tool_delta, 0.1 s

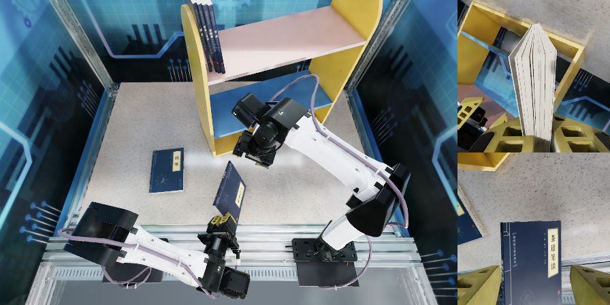R 55 622 339, -22 97 12, 91 25 -32, 51. L -13 705 194, 24 29 93, -88 47 8, 8. Camera 849, 0 86 50, 100 1 0

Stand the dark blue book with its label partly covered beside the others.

R502501500500502501499 L495499499500499499492
